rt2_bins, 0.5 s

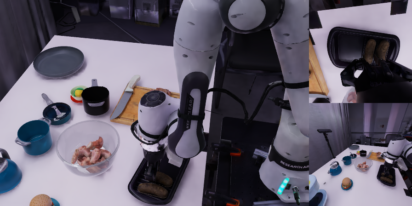R 401 26 32, -1 -1 -100, 8 100 -1, 40. Camera 260 712 970, 15 -74 -66, -98 -20 0

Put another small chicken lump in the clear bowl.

0 128 128 128 128 128 128 142
